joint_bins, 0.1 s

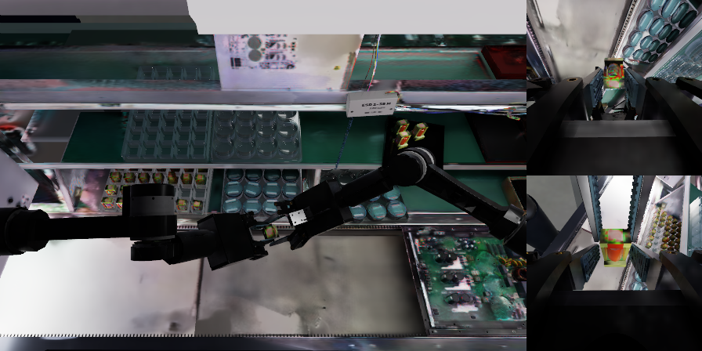R joints -8 34 -101 118 59 -82, 372 -83 261, -2 65 -76, 90 35 27, 45. L joints -8 72 -105 108 -62 -20, 357 -64 287, 41 -45 -80, 90 34 26, 30. Camera 58 -63 1016, 53 0 -85, 0 -100 0

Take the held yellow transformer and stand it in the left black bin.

128 129 129 128 129 127 91 128 128 128 128 128 128 86
